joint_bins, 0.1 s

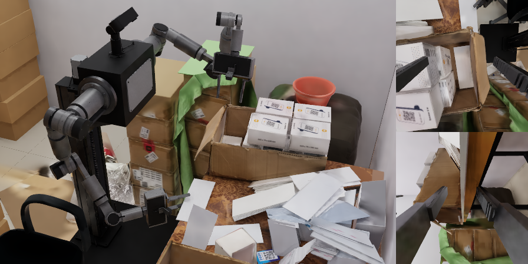R joints 78 -108 -61 -62 97 72 -48, 334 -129 5, 76 65 1, 0 1 -100, 40. L joints -161 -100 120 -90 -61 133 18, 418 147 356, -1 -27 -96, -100 3 0, 92. Camera 872 -1473 1331, -28 78 -56, 94 34 0

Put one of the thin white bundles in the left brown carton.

129 130 128 128 128 129 130 111 128 128 128 128 128 128 128 255
